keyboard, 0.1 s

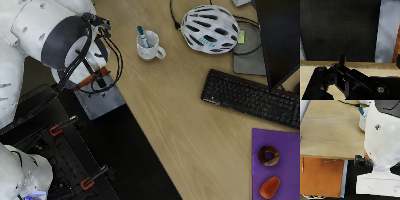R -205 1124 543, 12 99 -5, -47 10 87, 88. Camera 1167, 0 93 37, 100 0 0

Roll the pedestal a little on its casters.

> a9 f7 w8 i1 q1
